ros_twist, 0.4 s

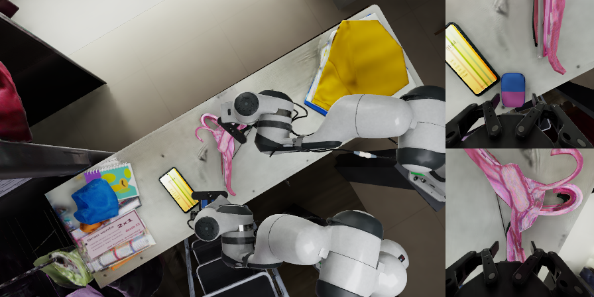R 580 148 44, -4 -5 -100, 99 10 -5, 80. L 414 482 20, 0 -2 -100, -66 -75 1, 82. Camera 514 331 1472, 3 -3 -100, -68 -74 0

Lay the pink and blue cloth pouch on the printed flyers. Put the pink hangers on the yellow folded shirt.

right_twist: {linear: {x: -0.005, y: -0.004, z: 0.003}, angular: {x: -0.03, y: 0.03, z: 0.00}}
right_gripper: {position: 0.080}
left_twist: {linear: {x: -0.002, y: -0.002, z: 0.000}, angular: {x: 0.00, y: 0.00, z: 0.00}}
left_gripper: {position: 0.082}
